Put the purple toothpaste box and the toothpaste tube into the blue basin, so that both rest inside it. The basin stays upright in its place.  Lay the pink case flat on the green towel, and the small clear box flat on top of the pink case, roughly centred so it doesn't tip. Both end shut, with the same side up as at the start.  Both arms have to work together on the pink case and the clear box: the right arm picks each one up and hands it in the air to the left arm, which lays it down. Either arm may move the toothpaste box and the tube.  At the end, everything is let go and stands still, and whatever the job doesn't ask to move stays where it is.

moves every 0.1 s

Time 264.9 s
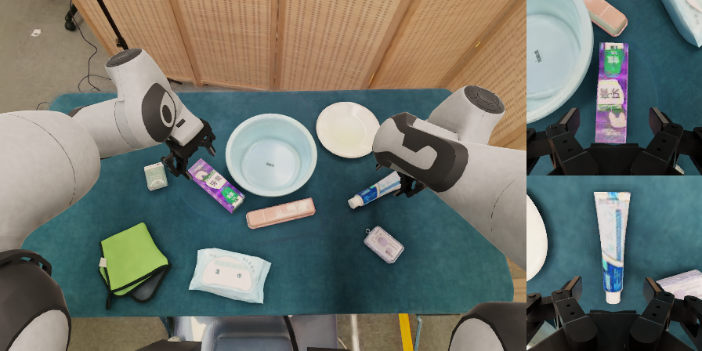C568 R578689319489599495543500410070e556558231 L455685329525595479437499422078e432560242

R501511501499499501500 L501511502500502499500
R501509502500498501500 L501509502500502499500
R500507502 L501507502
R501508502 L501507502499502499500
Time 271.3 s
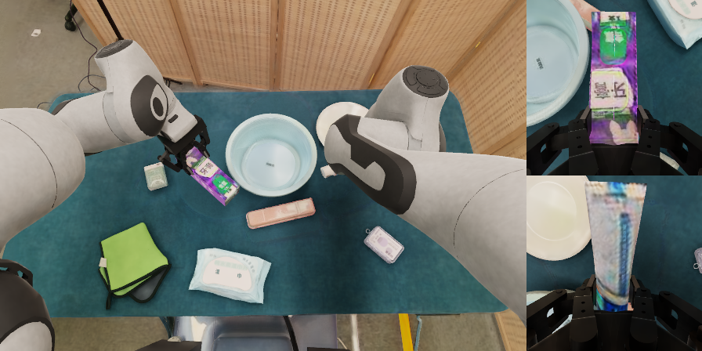C568 R554679331498600508536508407034e549554226 L454680328526594477434500425046e430559240

R480496507504503497490
R481497506503503498490
R478497510504504497490
R465497514506505495490
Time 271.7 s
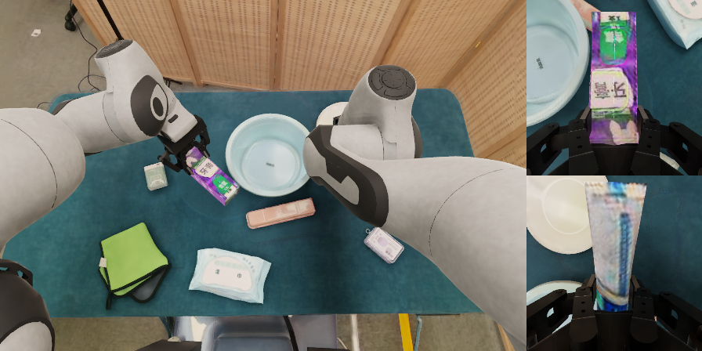C568 R544677335503599514532512406034e546555226 L454680328526594477434500425046e430559240

R474500508504503497490
R481501509504503497490
R481499512505505496490
R465499515506505495490
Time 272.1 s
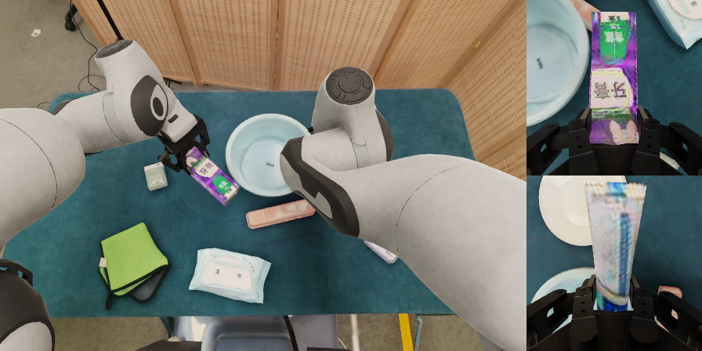C568 R533677339509598520527517405034e542556228 L454680328526594477434500425046e430559240

R473501508503503497490
R483500509504503497490
R482499512505505496490
R464500514506505495490
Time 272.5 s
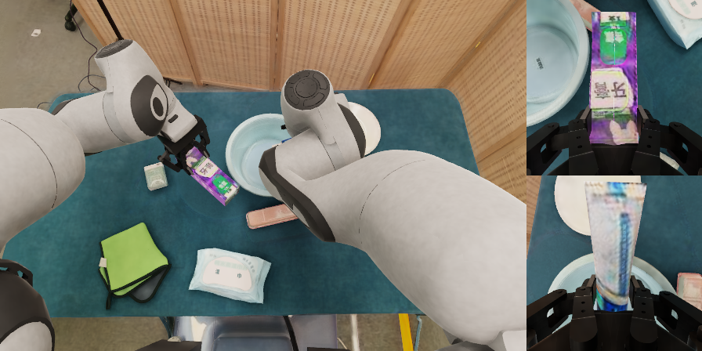C568 R522677343515596526523522405034e537558230 L454680328526594477434500425046e430559240

R473502509503503497490
R483503510503503497490
R483505512505504497490
R466509514506505496490
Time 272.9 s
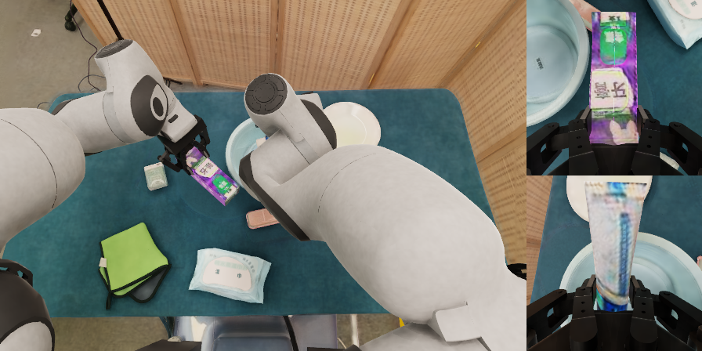C568 R512679348520593530519527406034e531561233 L454680328526594477434500425046e430559240

R474508508503503497490
R489513507
R494521508
R485529508
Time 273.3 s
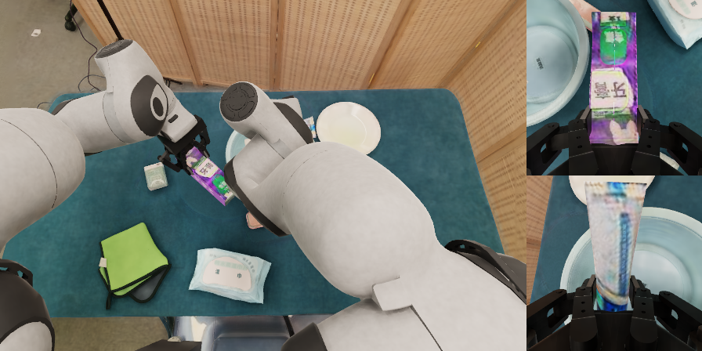C568 R505686351523592531518528406034e525566238 L454680328526594477434500425046e430559240

R487532504
R497523502
R504520501
R501513501
